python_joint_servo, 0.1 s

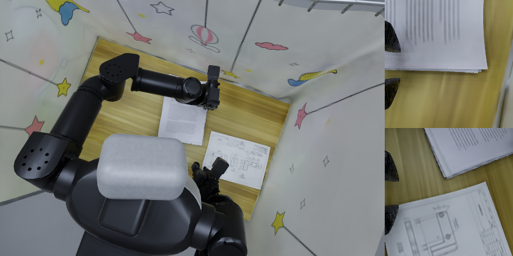R joints 63 0 -3 -158 -45 70 -31, 96 -149 66, 29 14 -95, -19 -96 -20, 32. L joints -69 7 -102 -77 157 0 71, 369 -82 37, 0 0 -100, 19 -98 0, 34. Camera 176 -77 1125, 7 2 -100, 33 -94 0
right.servo_j([1.095, -0.008, -0.046, -2.760, -0.781, 1.215, -0.534])
right.gripper.move(0.032)
left.servo_j([-1.203, 0.116, -1.786, -1.352, 2.745, -0.004, 1.237])
left.gripper.move(0.034)

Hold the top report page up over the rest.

right.servo_j([0.922, -0.012, -0.114, -2.675, -1.104, 1.386, -0.886])
left.gripper.move(0.035)
